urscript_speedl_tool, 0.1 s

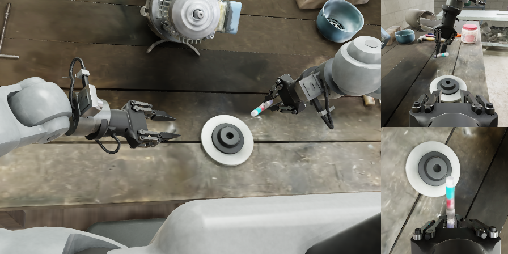R 349 752 456, -17 96 24, -54 -29 79, 17. L 104 690 339, 85 47 24, 27 -1 -96, 39. Camera 850, 18 88 44, 98 -20 0

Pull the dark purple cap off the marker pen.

speedl(in_tool([-0.109, -0.031, 0.037, 0.12, -0.42, -0.52]), a=5) # right
rq_move(255) # right
speedl(in_tool([0.000, 0.000, 0.000, 0.00, 0.00, 0.00]), a=5) # left
rq_move(140) # left
